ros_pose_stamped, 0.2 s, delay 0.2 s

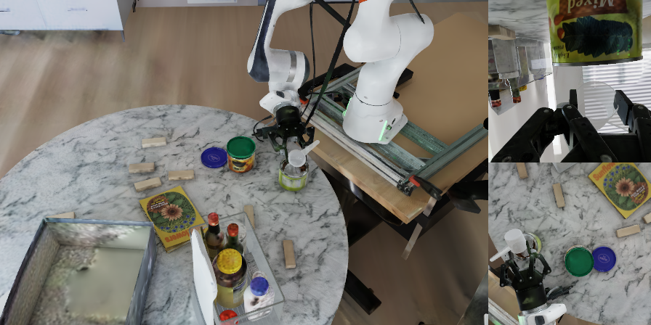R 326 12 106, 54 83 -17, -83 55 9, 47. Camera 984 607 1018, -42 -54 -73, -78 62 0
pose: {position: {x: 0.3260, y: 0.0122, z: 0.1058}, orientation: {x: -0.333, y: 0.689, z: 0.334, w: 0.550}}
gripper: {position: 0.0467}

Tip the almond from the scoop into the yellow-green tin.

pose: {position: {x: 0.3227, y: 0.0086, z: 0.1378}, orientation: {x: -0.217, y: 0.761, z: 0.464, w: 0.398}}
gripper: {position: 0.0065}
